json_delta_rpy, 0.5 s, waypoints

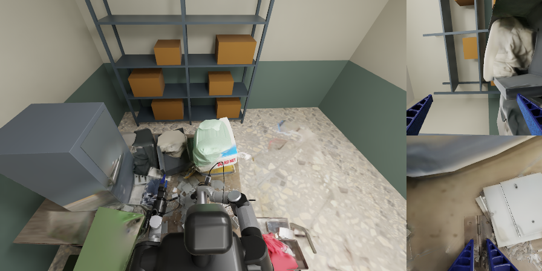R 519 -81 14, 63 -23 -75, -35 -94 -1, 16. L 486 231 245, 98 -16 8, 9 5 -99, 103. Camera -60 0 1253, 69 -4 -72, -5 -100 1

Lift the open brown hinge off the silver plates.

{"right": {"position": {"x": 0.6, "y": -0.1, "z": -4.2}, "rotation": {"roll": -0.2, "pitch": -0.1, "yaw": 0.1}}, "left": {"position": {"x": 0.1, "y": 0.0, "z": 0.2}, "rotation": {"roll": 0.1, "pitch": 0.0, "yaw": 0.0}, "grip": 1.00}}
